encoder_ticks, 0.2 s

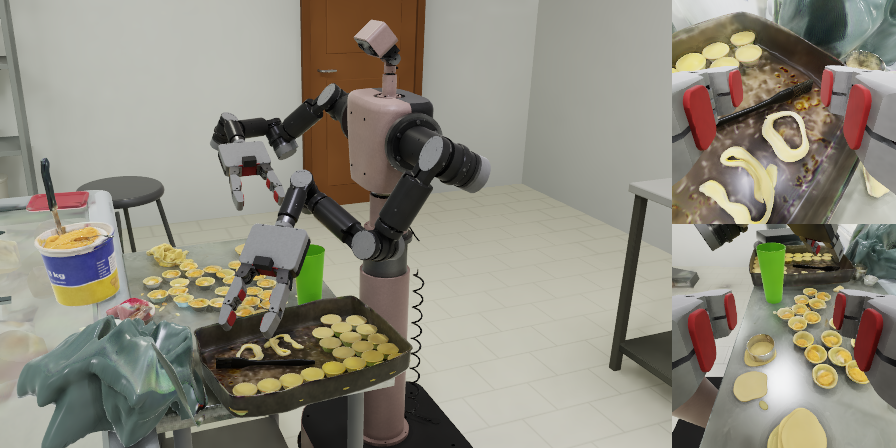R joints -52 55 -135 85 -70 64 -73, 370 -61 202, -2 91 -41, 100 1 -3, 105. L joints -117 -100 149 -90 39 123 -86, 540 461 86, 51 61 -60, 75 -66 -4, 86. Torso joints 87. Base. Camera 818 1848 845, -31 -88 -34, -94 34 0
1461,2670,515,3016,1257,2781,1220,105,717,908,3747,1025,2495,3443,1072,86,87,0,0,2048

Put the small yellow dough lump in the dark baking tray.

1461,2670,515,3016,1257,2781,1220,106,712,907,3747,1024,2495,3445,1073,85,87,0,0,2048
